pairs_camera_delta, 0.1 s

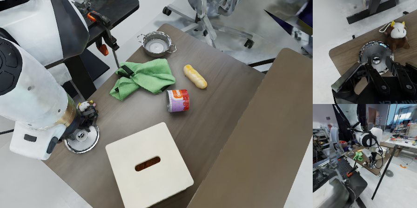R -210 76 546, -6 35 93, 86 -46 23, 41. Camera 554, 1 -44 -90

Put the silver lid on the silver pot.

position x=+1 y=+9 z=+8 rotation rx=+5.1 ry=-3.0 rz=+1.5 grip=+1
